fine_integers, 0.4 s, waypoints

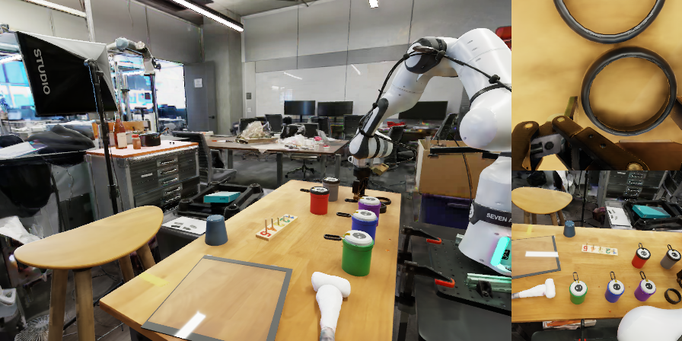R 382 -449 0, 1 0 -100, 18 98 0, 83. Camera 251 832 426, 46 -86 -23, -88 -48 -1
38151,-44874,-12,2759,31145,17,8254

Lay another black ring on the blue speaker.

37165,-44187,493,2832,31206,1,8280
